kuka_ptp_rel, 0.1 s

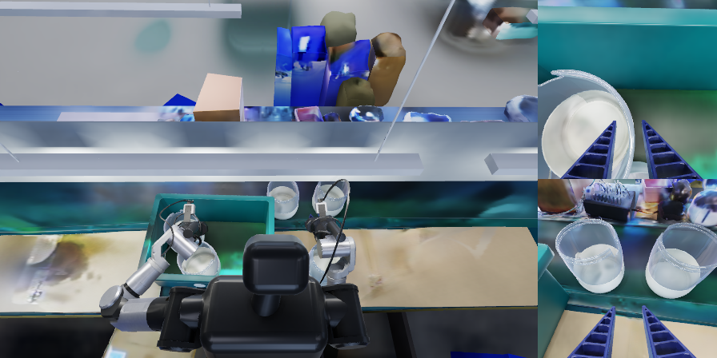R joints -10 -7 -7 -138 -15 86 -94, 441 -223 239, 81 12 -57, 15 -99 1, 32. L joints -12 58 -15 -125 31 69 44, 437 288 170, 66 -2 -75, -1 -100 3, 32. Camera -177 6 1416, 56 -2 -82, -2 -100 2

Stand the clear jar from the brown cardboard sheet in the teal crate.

R: PTP_REL {A1 1.08, A2 -1.60, A3 -1.98, A4 -0.76, A5 -3.81, A6 1.00, A7 -1.34}
R: GRIP(31.7)
L: PTP_REL {A1 1.37, A2 1.28, A3 1.48, A4 -2.71, A5 0.92, A6 1.13, A7 -0.98}
